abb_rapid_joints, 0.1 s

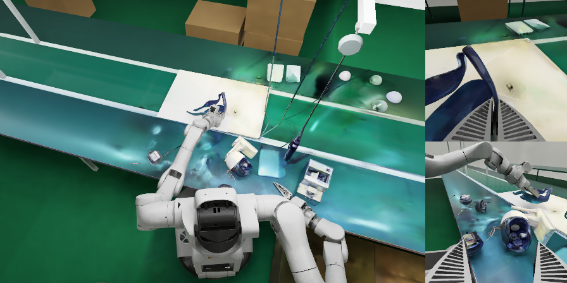R joints -157 -10 44 -129 33 23 61, 160 -272 201, 70 62 -37, 66 -75 0, 104. L joints 43 -2 26 -84 -5 56 -8, 711 -88 116, 68 -43 -60, -54 -84 0, 6. Camera -195 17 1368, 49 -2 -87, -6 -100 -1
T_ROB_R: MoveAbsJ [-157.4,-9.9,44.2,-128.8,33.0,23.2,61.4], vmax, fine, tool0;
T_ROB_R: g_MoveTo 104.4;
T_ROB_L: MoveAbsJ [42.8,-1.9,25.6,-84.1,-5.5,55.8,-8.3], vmax, fine, tool0;
T_ROB_L: g_MoveTo 6.5;

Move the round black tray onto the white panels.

T_ROB_R: g_MoveTo 105.1;
T_ROB_L: MoveAbsJ [39.8,-3.3,25.9,-76.7,-5.4,51.0,-8.3], vmax, fine, tool0;
T_ROB_L: g_MoveTo 0.0;
